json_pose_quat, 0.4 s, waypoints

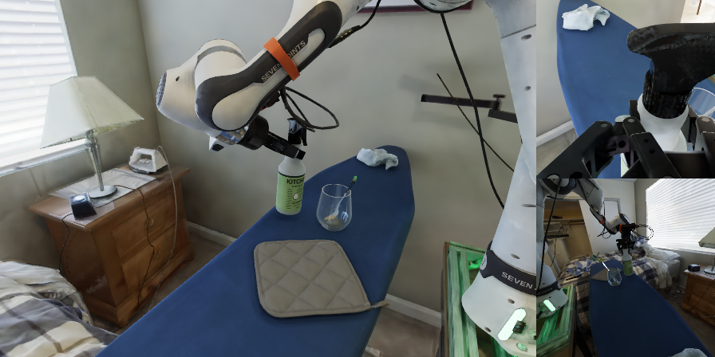R 476 -65 179, -48 -72 -50, -83 56 -1, 38. Camera 200 592 437, 43 -80 -42, -88 -47 -1
{"arm": {"position": [0.476, -0.065, 0.179], "rotation": [0.437, 0.401, -0.769, 0.238], "gripper": 0.038}}

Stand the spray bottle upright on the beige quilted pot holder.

{"arm": {"position": [0.380, 0.096, 0.178], "rotation": [0.410, 0.481, -0.708, 0.315], "gripper": 0.000}}
